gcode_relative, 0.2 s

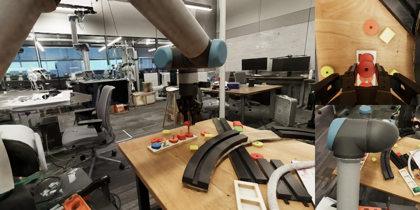R 653 228 86, 0 0 -100, -8 -100 0, 33. Camera 162 -228 302, 58 79 -22, 80 -60 -5

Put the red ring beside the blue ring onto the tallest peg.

G91 G1 X0.2 Y0.5 Z-1.4 A0.0 B0.0 C0.0 S17.3
